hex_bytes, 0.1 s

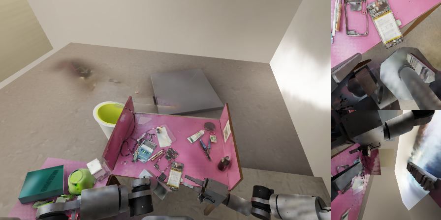R 85 699 239, -91 0 42, 0 -100 0, 78. L -26 850 273, 24 93 27, 75 0 -66, 78. Base. Camera 957, -1 73 68, 100 1 0

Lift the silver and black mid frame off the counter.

8008008008008008000168008008008008008000148407FD803
